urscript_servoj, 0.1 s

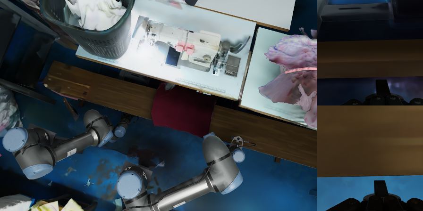R joints -134 -168 -89 0 98 -48, 412 -817 408, 26 -5 -96, 7 -100 7, 0. L joints -124 -225 -42 39 119 -28, 452 -21 133, 75 7 -65, 8 -100 -1, 0. Camera 170 -370 2155, 19 7 -98, 36 -93 0
servoj([-2.3316, -2.9327, -1.5493, -0.0073, 1.7169, -0.8399]) # right
rq_move(254) # right
servoj([-2.1559, -3.9295, -0.7325, 0.6859, 2.0702, -0.4841]) # left
rq_move(255) # left

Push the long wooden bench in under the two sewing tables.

rq_move(255) # right
servoj([-2.1699, -3.9309, -0.7104, 0.6615, 2.0793, -0.4956]) # left
